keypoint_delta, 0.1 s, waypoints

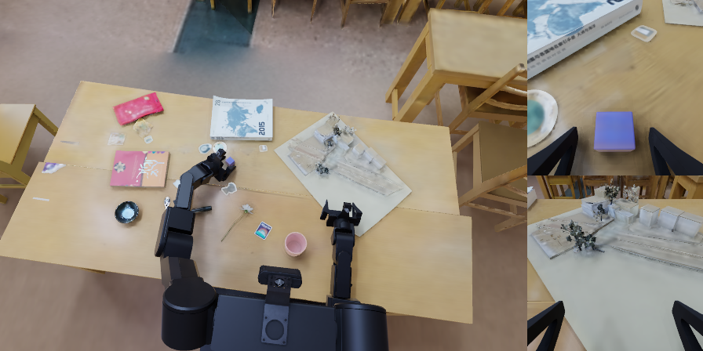R 315 1173 398, 11 36 93, 99 0 -12, 99. L -133 1234 604, 59 56 58, 70 0 -71, 64. Camera 1250, 1 91 40, 100 -2 0

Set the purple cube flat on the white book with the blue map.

R500500500504500499496500501 L499501500473499528529500471
